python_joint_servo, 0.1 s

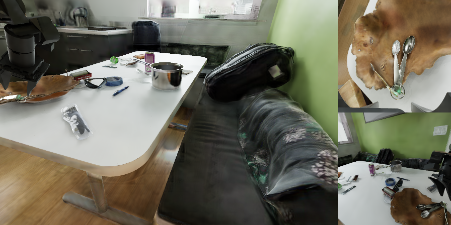R joints 18 99 67 -49 -35 -27, 256 172 93, -7 59 -81, 73 -52 -45, 56. Camera 190 -508 299, 68 55 -48, 65 -76 4
arm.servo_j([0.322, 1.736, 1.171, -0.858, -0.616, -0.470])
arm.gripper.move(0.056)

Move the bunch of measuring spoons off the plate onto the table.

arm.servo_j([0.349, 1.782, 1.135, -0.772, -0.611, -0.438])
